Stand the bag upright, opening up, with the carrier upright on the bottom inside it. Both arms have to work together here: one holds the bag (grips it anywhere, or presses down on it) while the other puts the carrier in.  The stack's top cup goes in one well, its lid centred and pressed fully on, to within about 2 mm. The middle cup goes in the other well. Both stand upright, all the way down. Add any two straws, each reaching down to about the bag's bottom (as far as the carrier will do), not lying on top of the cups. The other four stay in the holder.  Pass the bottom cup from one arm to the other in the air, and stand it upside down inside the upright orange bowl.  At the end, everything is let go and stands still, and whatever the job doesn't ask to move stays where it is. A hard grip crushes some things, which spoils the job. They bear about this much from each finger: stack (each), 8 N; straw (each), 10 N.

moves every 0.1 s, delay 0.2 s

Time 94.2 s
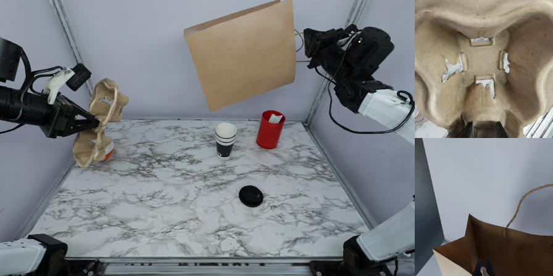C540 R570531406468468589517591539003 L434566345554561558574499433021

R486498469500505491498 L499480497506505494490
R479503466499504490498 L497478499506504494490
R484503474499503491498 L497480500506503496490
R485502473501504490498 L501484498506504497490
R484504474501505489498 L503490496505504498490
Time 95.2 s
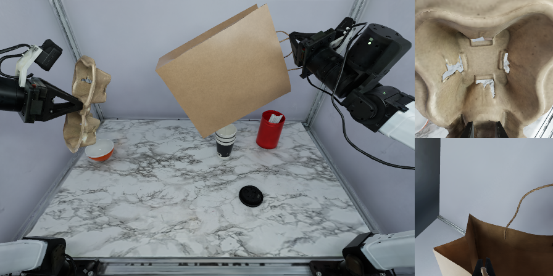C540 R552529383463473589534585540003 L431558346560553561572499430021

R480509477501503488498 L500495499
R483508478502504488498 L500496500
R484507478502506487498 L500497501
R476509473502505486498 L500498501
R481507478502504488498
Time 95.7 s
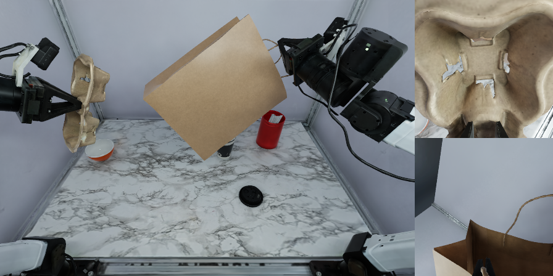C540 R542531374461477589545579540003 L432557345561551561571499430021

R483508481502505487498
R482511483503506486498
R473514479503505484498
R477512485502503487498
R477515489503505485498
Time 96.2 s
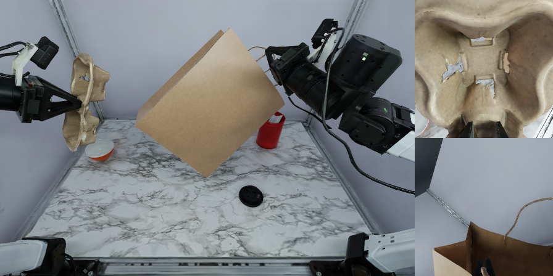C540 R531534362457481588556571542003 L432556345561550561571500430021

R476515490504505485498
R473515486504505484498
R466517484505503483498
R467519486506504482498
R470516488506504483498
